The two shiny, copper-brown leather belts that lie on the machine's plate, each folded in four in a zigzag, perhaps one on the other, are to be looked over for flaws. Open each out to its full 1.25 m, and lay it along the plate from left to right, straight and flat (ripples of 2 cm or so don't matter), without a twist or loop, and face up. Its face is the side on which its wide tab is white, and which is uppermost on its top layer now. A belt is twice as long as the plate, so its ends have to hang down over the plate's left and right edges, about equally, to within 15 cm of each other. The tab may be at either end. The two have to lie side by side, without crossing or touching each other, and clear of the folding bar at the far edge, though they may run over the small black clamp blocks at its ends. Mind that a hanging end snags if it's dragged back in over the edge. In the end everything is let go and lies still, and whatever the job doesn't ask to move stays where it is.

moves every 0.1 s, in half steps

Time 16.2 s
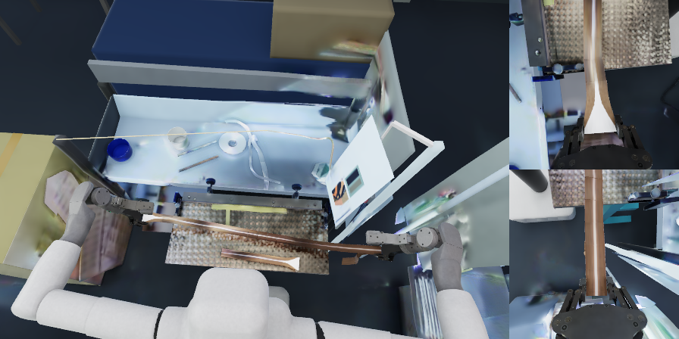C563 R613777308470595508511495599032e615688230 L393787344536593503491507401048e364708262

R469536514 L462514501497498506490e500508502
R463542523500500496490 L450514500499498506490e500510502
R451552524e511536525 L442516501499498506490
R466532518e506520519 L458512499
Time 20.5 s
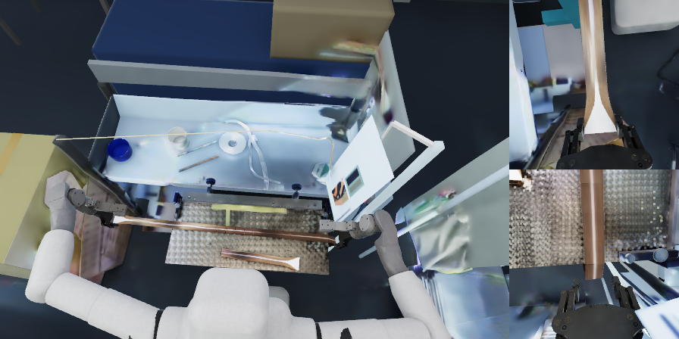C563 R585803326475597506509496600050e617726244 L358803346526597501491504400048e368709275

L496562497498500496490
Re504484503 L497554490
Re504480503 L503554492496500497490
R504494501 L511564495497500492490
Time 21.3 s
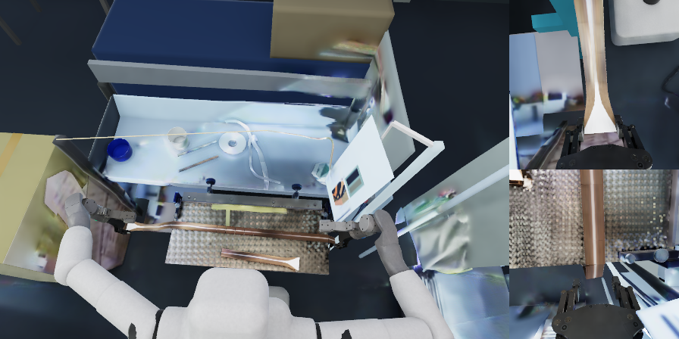C563 R585803325476597506509496600050e617723245 L364827345536593498491501400048e374722286

L535560494497500492490
L542558495499500492490
Re502484504 L539554493497500492490
Re502484504 L543546493497500492490
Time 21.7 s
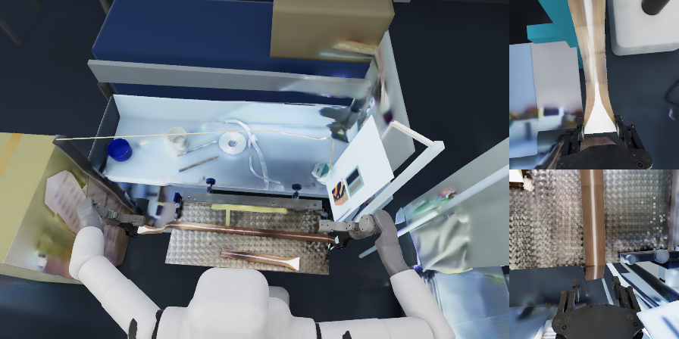C563 R585803325475597506509496600050e618722245 L373838344542591497491501400048e379729290

R504498501 L541540493497500494490
L538532495499500494490
L532526498499500494490
L520518498
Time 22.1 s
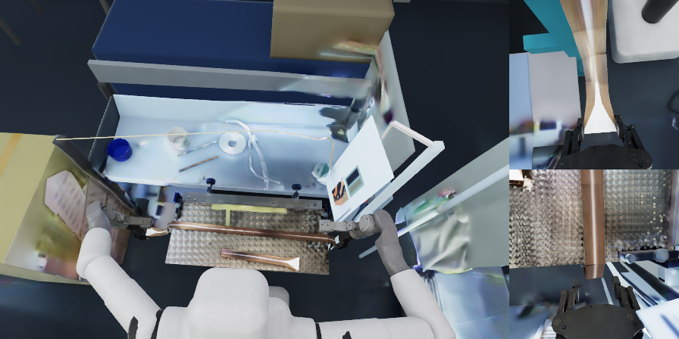C563 R585803325476597506508496600050e618722245 L380843343546589496491500400048e381733291

L518514498
L518510498500500498490
L518508498
L516508498
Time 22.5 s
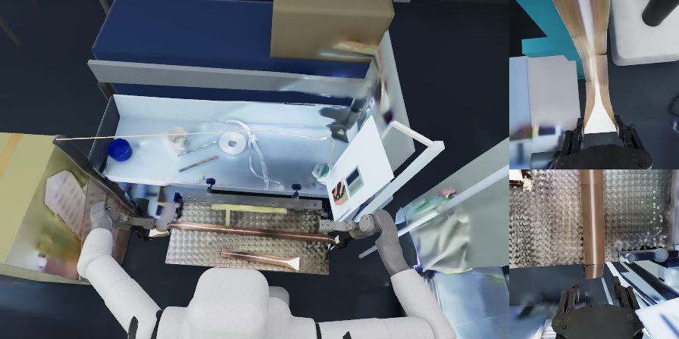C563 R585803325475597506508496600050e618721245 L383845343547588496491500400048e381734291

Re502486504 L516508498498500498490
Re502486504 L514508498
L514510498500502498490
L512506499
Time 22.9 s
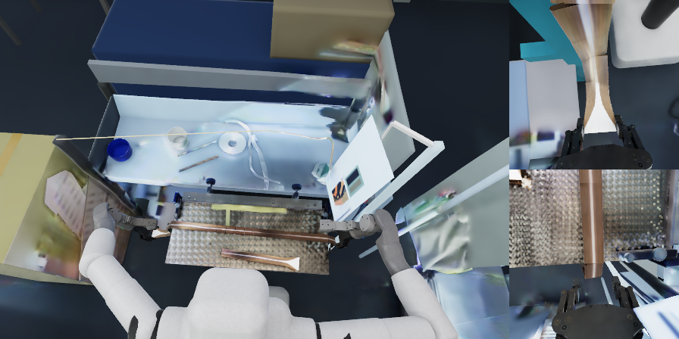C563 R585803326476597506509496600050e618720245 L386847342548588496491500400048e382735291

R498502498 L506504499500500498522
L502502500500500500522
L502500500500500500516
hold
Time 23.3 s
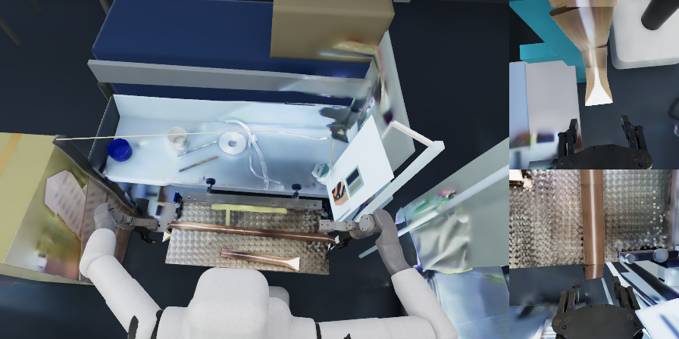C563 R585803325475597506508496600050e618720246 L387847342548588496491500400068e382735291

hold
hold
hold
hold
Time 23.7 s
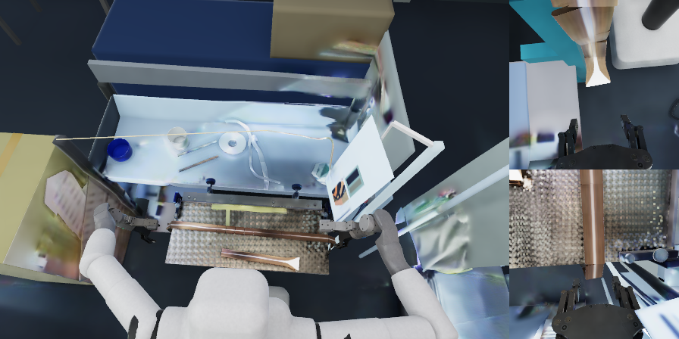C563 R585803325475597506508496600050e618720246 L386847342548588496491500400068e382735291

hold
hold
hold
R499492492500500502522 L491472493508500499485
R498484486500500504522 L484446484516498498485
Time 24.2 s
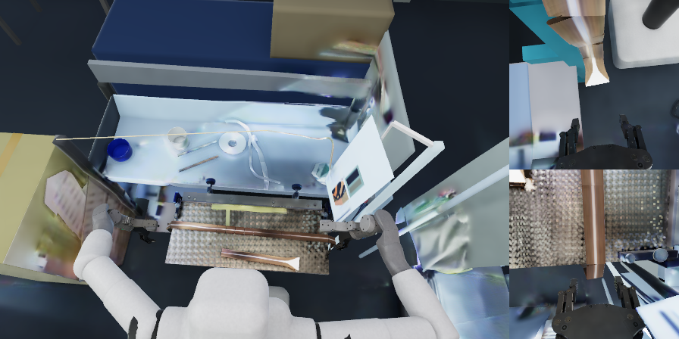C563 R585802325474596506509496600064e618719245 L385844341548588499491504400059e379731288

R501484488500500504514 L482446484514498498490
R500484486 L494446485512500497500
R500484482500500504500 L496438484514500496500
R498482480501498506500 L489430479516498498500
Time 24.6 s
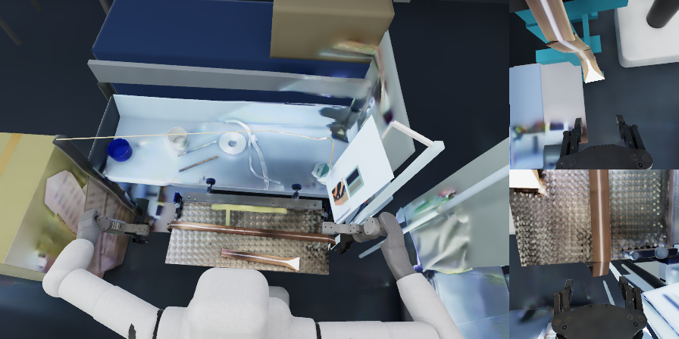C563 R585798321471596507509496600071e619715241 L382832337549587507491513401054e369720276

R501488488 L497450488512498499500
R496490484500500502500 L501448490510498497500
R489488477499500504500 L500438486508500497500
R488488471 L496428482508498497500
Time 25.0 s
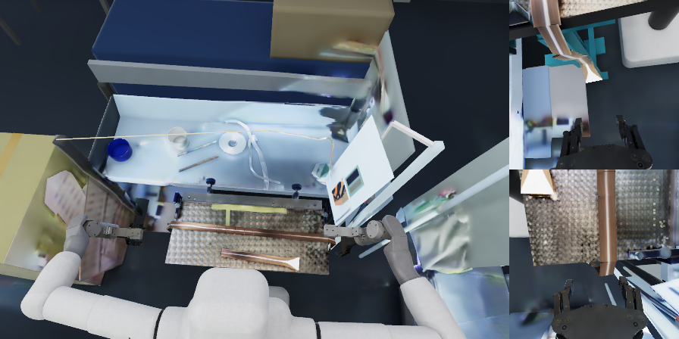C563 R583795318469595507509496600071e619711238 L381821333549586512492518402054e364714263

R492492481500500502500 L501450492508500497500
R483494478499502504500 L507450491
R474494473 L512438484500500498500
R472492467499500504500 L514426486
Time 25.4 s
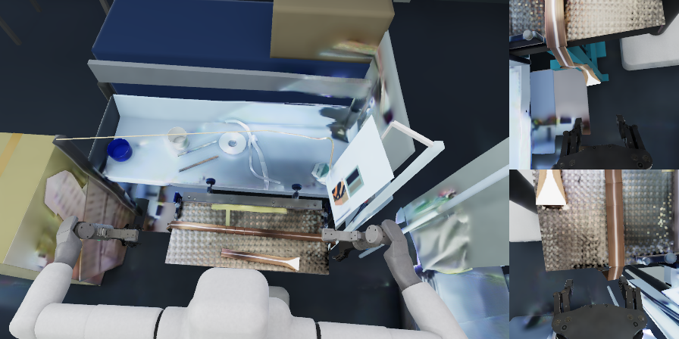C563 R579793314466594507510496599071e619708235 L382809330550585513493519402054e362713252

R481494476 L511450495
R484498482498500502500 L526458495498502496500
R476498483 L541454487492502497500
R473498479498502502500 L549446490494502497500
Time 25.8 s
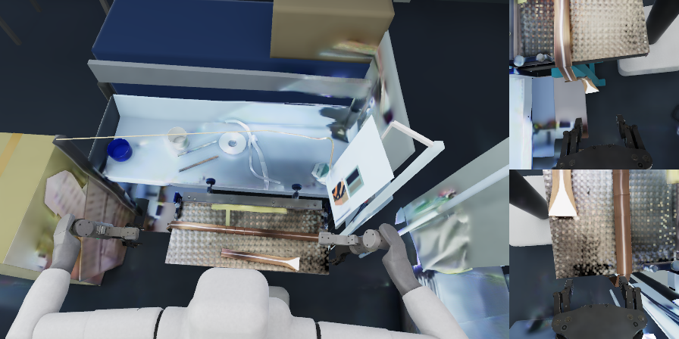C563 R575792310464593507511497599071e619705233 L388800327552585510493516401054e362713246

R482500484 L533462494e501490490
R484502486498500502500 L539470493498502496500e500488496
R478502487499500504500 L554474483491502495500
R474502485499500504500 L566468482489504493500
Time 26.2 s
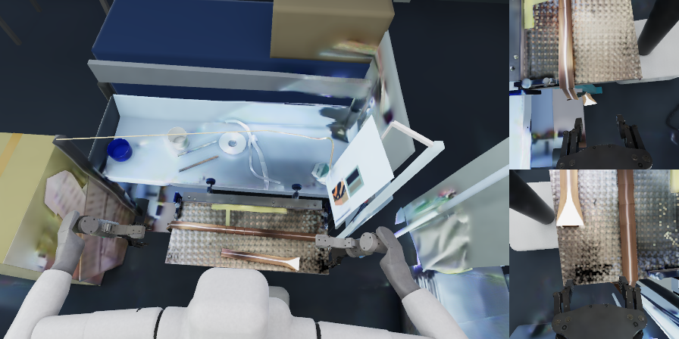C563 R571792308462592507512498599071e618703231 L398793325555584505492511401054e362712244

R482502488 L543478491494504497500
R480502488498502502500 L545488492498502496500
R474502489499502504500 L563494486495502495500
R468502486499500504500 L572494483493504493500
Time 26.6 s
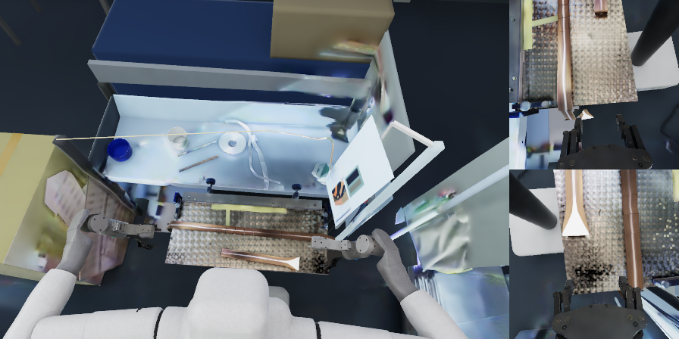C563 R566792306460591507513498599071e618703231 L409790322558582501492508401054e362712244

R479502491 L549498488495502495500
R481502490499500504500 L551502490497502494500
R477502491 L563502486495502495500
R472502489499500504500 L574502483495504493500
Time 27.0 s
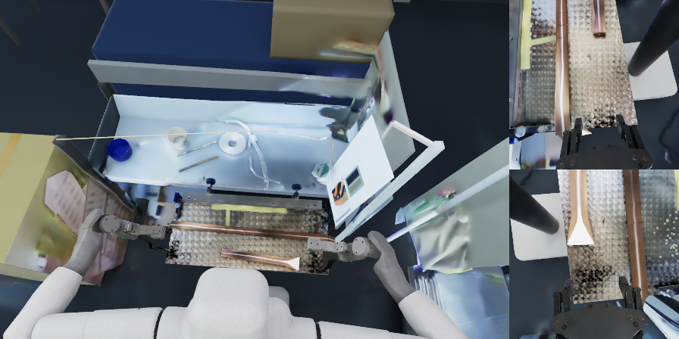C563 R561792304458590507513499599071e618703231 L421790320561579499491505401054e362712246

R479502493 L553502489497504494500
R481502494 L551504488497504494500
R477502493500500504500 L563502488495502493500
R473502493 L575502485495502493500
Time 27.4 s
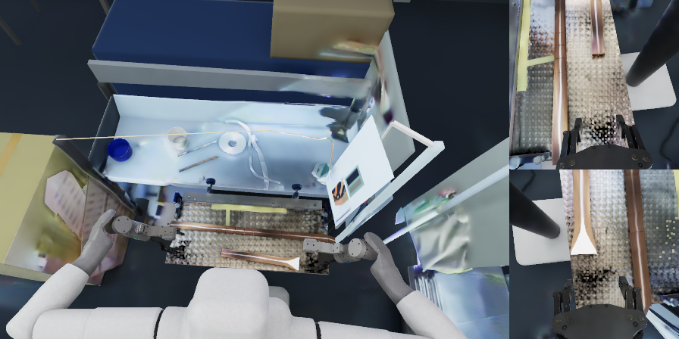C563 R557792304456589507513499599071e618703231 L433789318565576496490504401054e362712250

R483504492 L551504490
R481502494499500504500 L551504488497504494500
R477502495 L565504488495502493500
R475502493 L575504485495504493500
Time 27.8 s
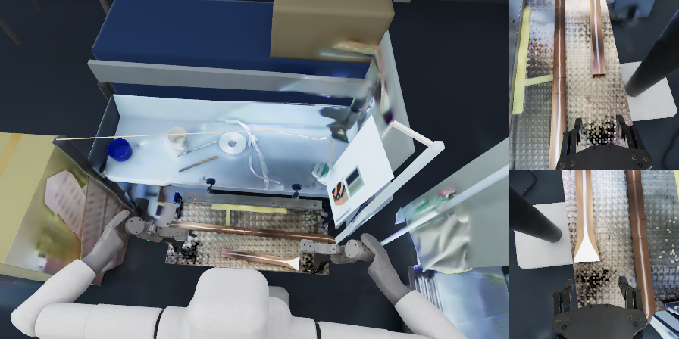C563 R553792303454589507514499599071e619704232 L445790317568573494489502401054e362713254

R481502494498500502500 L551502488497504494500
R481502494499500504500 L551502488497502494500
R479504496 L563504488497502494500
R477504495500500504500 L568504483497504492500
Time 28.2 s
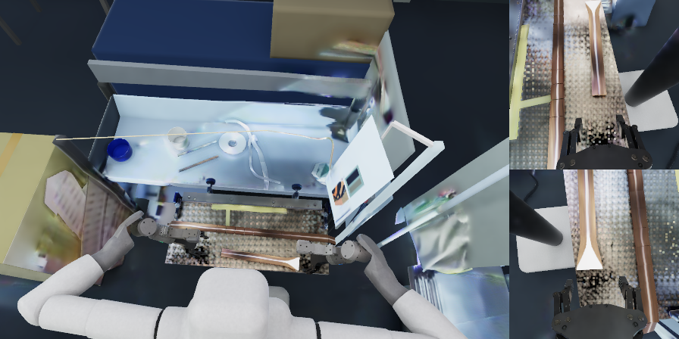C563 R550793302453588507514499599071e619705233 L456790315571570492487501401054e363714260

R481502494 L551504488497502494500
R487502494 L539504489498502496500e504520520
R489502495 L537504491498502496500e504522518
R490502497 L533504492
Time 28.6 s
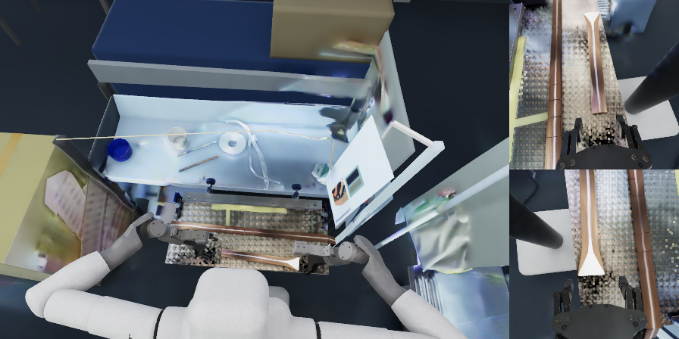C563 R547793302452587508514499599071e619706233 L464790313573568490487500401054e364716264

R490502497498500502500 L528502495498502496500
R492502497 L522500495
R494502497 L518502498
R494502497 L518502498500500498500
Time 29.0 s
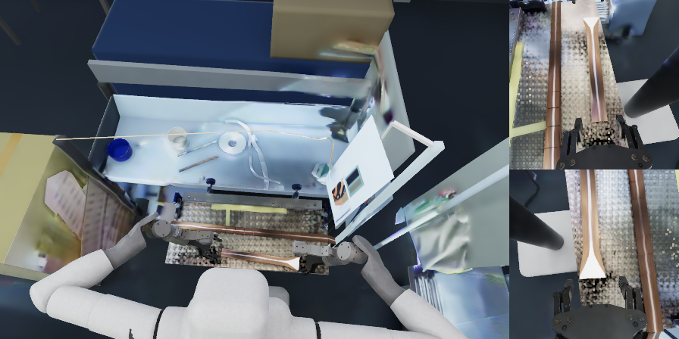C563 R546793302451587507514500599071e619706234 L468790312574567489486500401054e365717267

R494502497 L518500496
R494502499 L516500496
R494502499 L514502496498500498500
R496502499 L508502499
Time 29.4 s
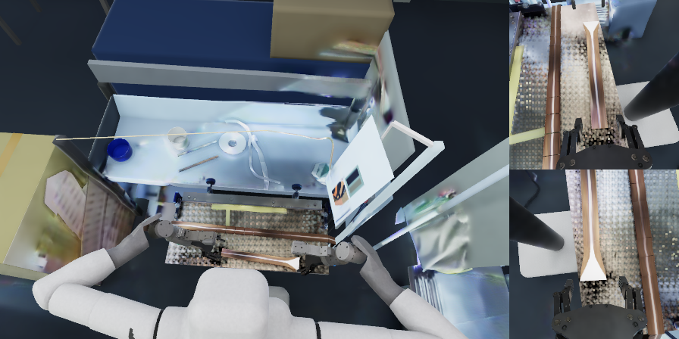C563 R545793302451587507514500599071e619707234 L471790312574566489486499401054e366718268

hold
hold
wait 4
R494518497500500502500
R490532497
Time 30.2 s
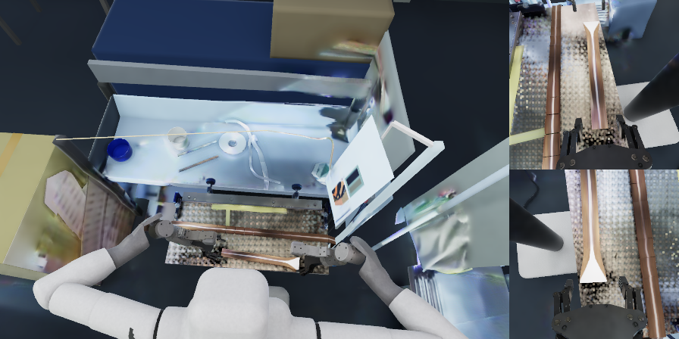C563 R544795302451587508514500599071e619708235 L471790312574566489486499401054e366718269

R489536493
R491530495
R493524495
R496514497
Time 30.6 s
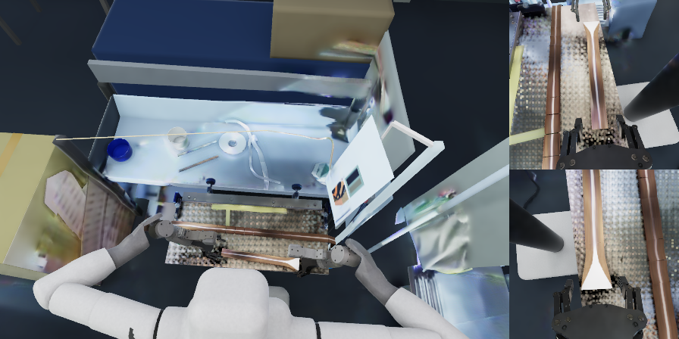C563 R542801301450586507514500599071e619711237 L471790312574566489486499401054e366718269

R496512499
R496514502
R498516500
R498516500
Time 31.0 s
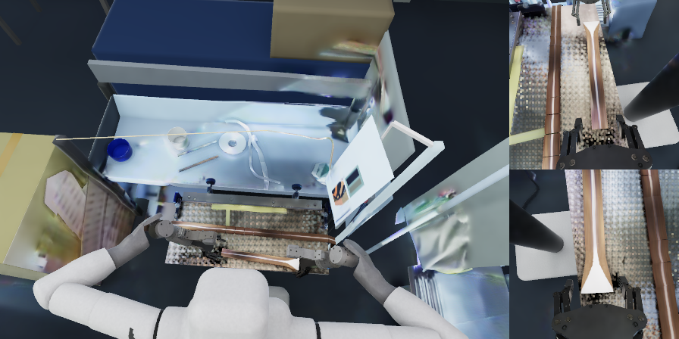C563 R542803301450586507514500599071e619713238 L471790312574566489486499401054e366718269

R498514500
R498508500500500502465
R500504500500500500465
R502502500500500500476
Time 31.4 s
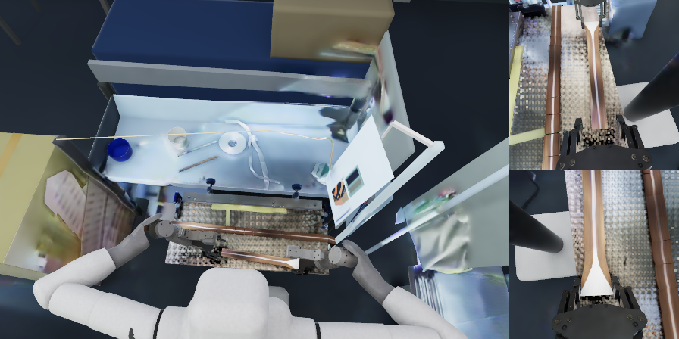C563 R541805301450586507514500599047e619713238 L471790312574566489486499401054e366718269

R502500500500500500490
R502500500500500500490
R502500500500500500490
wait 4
R502470500
R504440500498500498490
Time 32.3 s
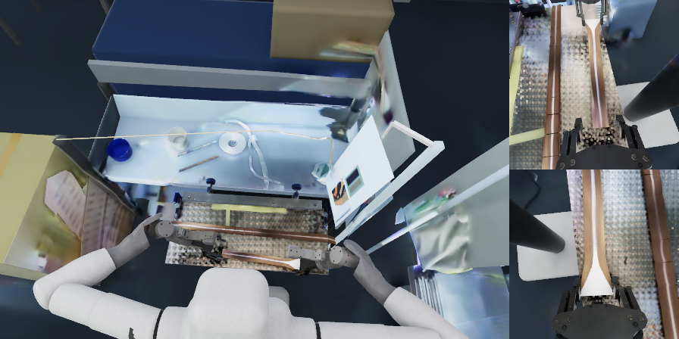C563 R542801300450586506514501599047e619711237 L471790312574566489486499401054e366718269

R511414505
R515402506
R523400505503500496490
R527402505503500496490
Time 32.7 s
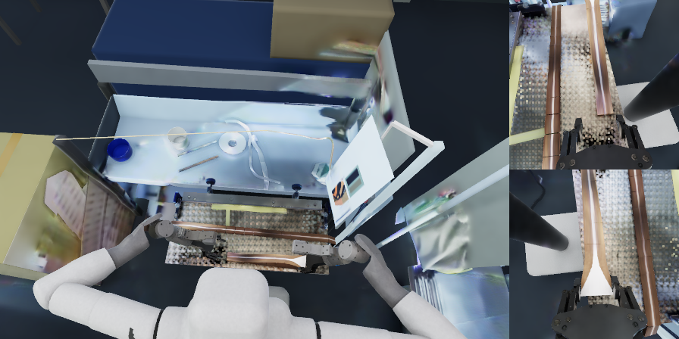C563 R545782299451587505514502599047e618703231 L471790312574566489486499401054e366718269

R537406504503500496490
R549410504
R551418504
R553426504501502496490
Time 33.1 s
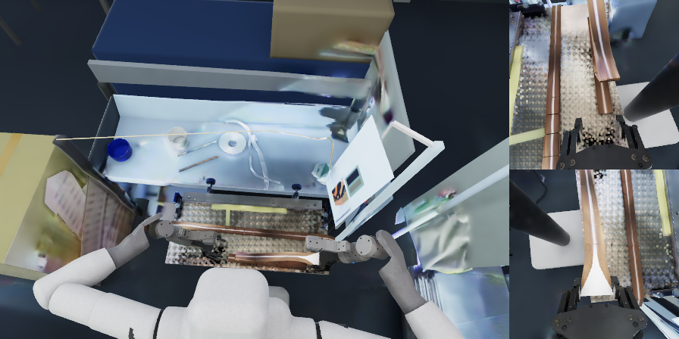C563 R554765298452588504514502599047e616696223 L471790312574566489486499401054e366718269

R533456504
R509484507e495482495
Re496484499
hold
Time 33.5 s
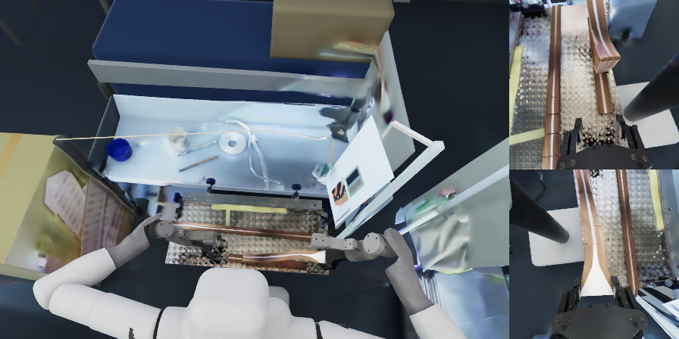C563 R557762299454588505515502599047e615693221 L471790312574566489486499401054e366718269

hold
hold
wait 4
L520516483502496498500
L537530471501494496500
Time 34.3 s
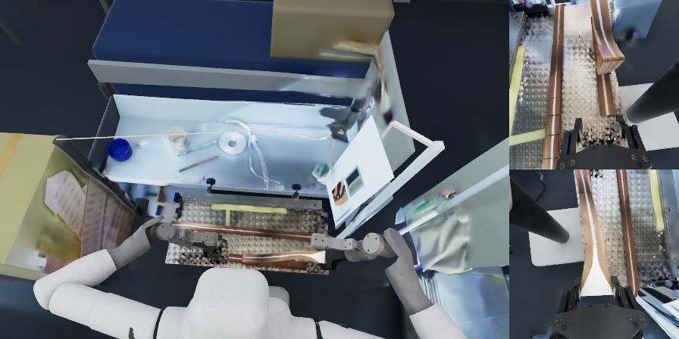C563 R557762299454588505514502599047e615693221 L474792311575565492489501401054e366719269

L532524466
L522526479
L519532490500498500500
L517534490
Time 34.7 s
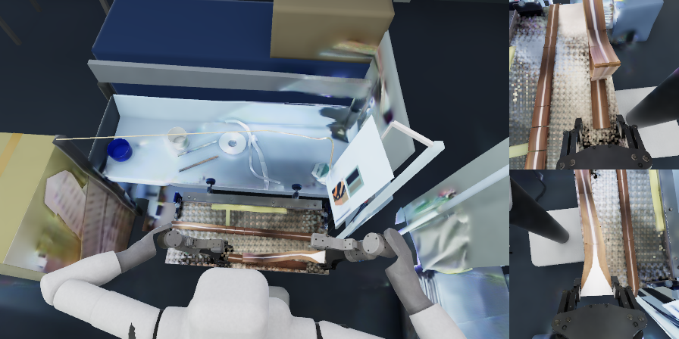C563 R557762299454588505514502599047e615693221 L479798307576564492490500401054e367722271

L513528490
L509522493
L507516495
L504508498
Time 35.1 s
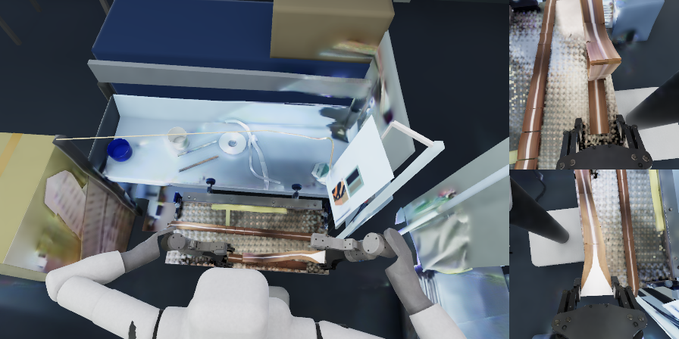C563 R557762299454588505514502599047e615693221 L480802306576564492490500401054e368724274

L502508500
L502512500
L504516500
L504516500
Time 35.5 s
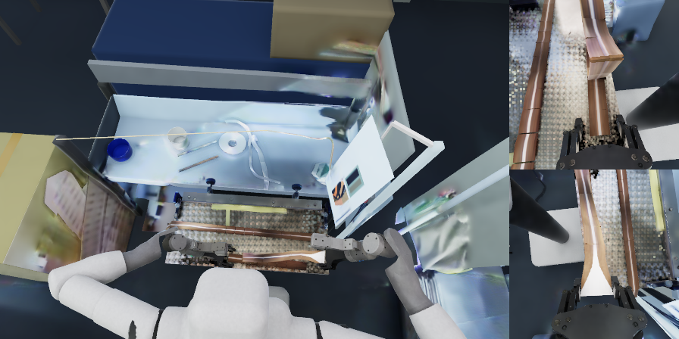C563 R557762299454588505514502599047e615693221 L481804306576564492490500401054e369725274

L502512500
L500506498500500500466
L500502498500498500466
L498502500500498500478
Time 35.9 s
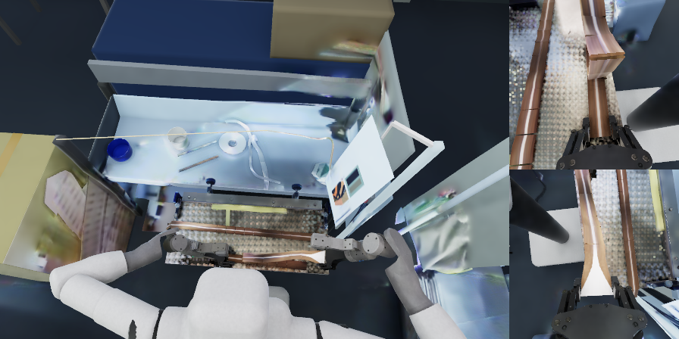C563 R557762299454588505514502599047e615693221 L482805306577564492490500400031e369725275

L498500500500500500490
L498500500500500500490
L498502500500500500490
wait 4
R502500498502498498490 L486474502502500502490
